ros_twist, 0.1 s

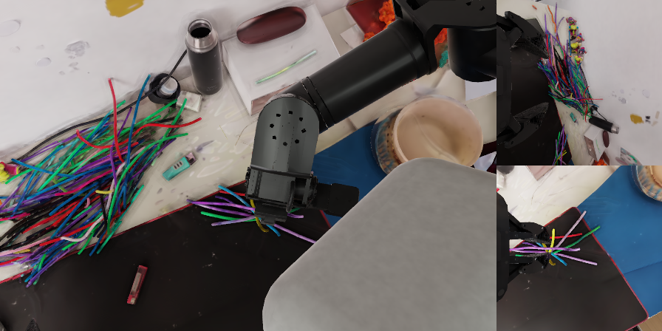R 254 -24 74, 0 0 -100, -81 59 0, 18. L 266 444 216, 74 -31 -60, -37 -93 1, 92. Camera 160 70 905, 23 -11 -97, -44 -90 0

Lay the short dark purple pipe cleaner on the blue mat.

right_twist: {linear: {x: 0.005, y: -0.001, z: -0.045}, angular: {x: 0.00, y: 0.00, z: 0.00}}
right_gripper: {position: 0.018}
left_twist: {linear: {x: 0.000, y: 0.000, z: 0.000}, angular: {x: 0.00, y: 0.00, z: 0.00}}
left_gripper: {position: 0.092}
